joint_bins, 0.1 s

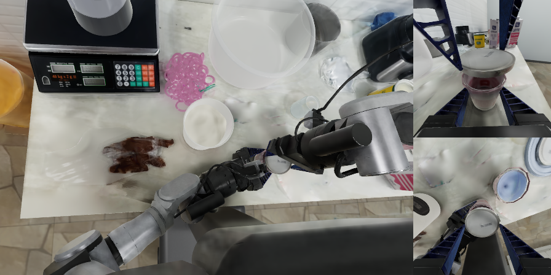R joints -70 -57 72 -140 -73 85 35, 184 -121 117, -1 0 -100, -44 -90 0, 82. L joints -2 28 -59 -95 -30 -13 56, 189 -123 36, 34 -93 -17, -94 -34 0, 65. Camera 149 199 700, 17 -19 -97, -4 -98 18

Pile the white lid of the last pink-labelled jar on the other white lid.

129 121 126 127 126 126 123 103 128 128 128 128 128 128 128 228
